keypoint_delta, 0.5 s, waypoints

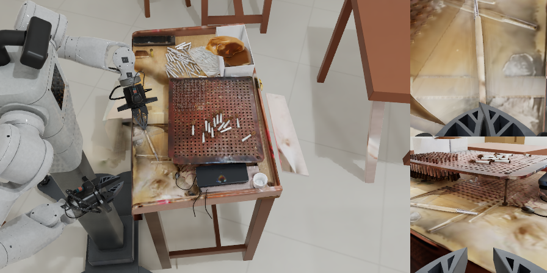R -279 1156 578, 73 21 65, 67 0 -74, 21. L -222 1193 825, 25 70 -66, -93 0 -36, 3. Camera 1203, 0 84 55, 100 0 0

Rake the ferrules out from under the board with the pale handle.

R500500500503500496497500503 L496492499518500508509500507
